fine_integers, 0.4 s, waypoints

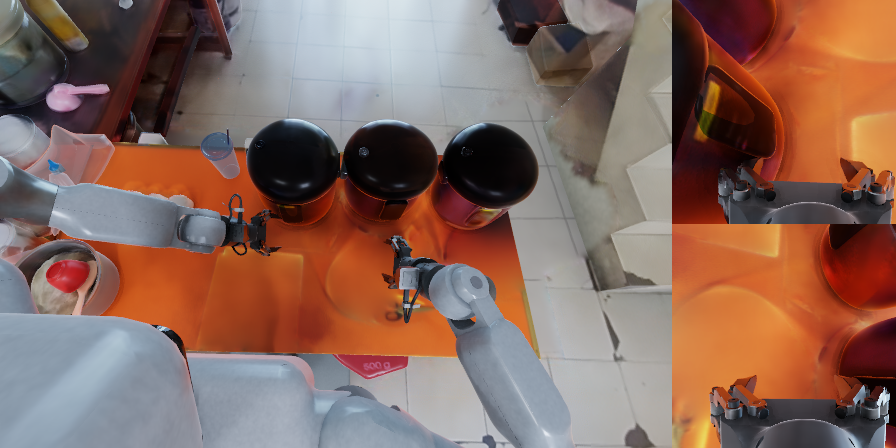R 336 -319 142, 42 27 -87, 90 -1 43, 88. L 428 -16 64, 33 -49 -81, -93 -1 -37, 87. Camera 107 -175 931, 38 -1 -92, 3 -100 2
33607,-31933,14203,20147,21145,7619,8846,42816,-1630,6372,19561,-21505,9307,8728

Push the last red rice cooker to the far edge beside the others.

33602,-31941,14206,20148,21138,7628,8940,45756,-1687,7501,19805,-21449,10081,8940
